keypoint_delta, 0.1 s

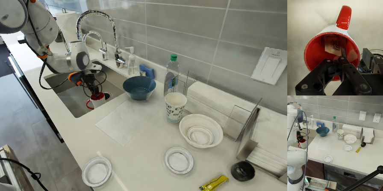R -338 577 756, 6 100 -4, -67 8 74, 35. Camera 497, -2 62 79, 100 4 0

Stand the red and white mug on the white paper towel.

R496499501502500492495501498
